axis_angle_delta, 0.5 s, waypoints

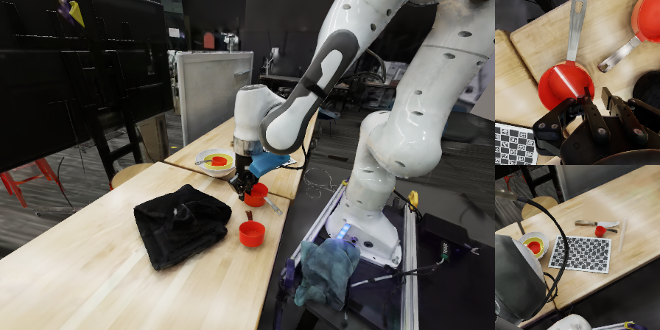R 319 164 41, -3 0 -100, 16 99 -1, 27. Camera 32 588 474, 48 -71 -52, -80 -60 8

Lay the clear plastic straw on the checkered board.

position: 0.8 -2.7 5.6; rotation: -0.35 -0.54 -0.77 0.1; gripper: 2.6
